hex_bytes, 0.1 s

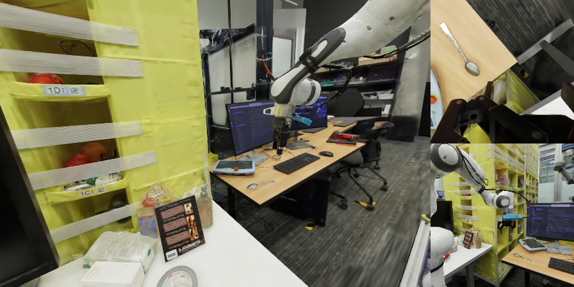R 274 258 713, -14 99 -1, -13 -3 -99, 87. Camera 490, -2 27 96, 100 6 0

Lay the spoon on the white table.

7EF6FE8CD80384E6F401F
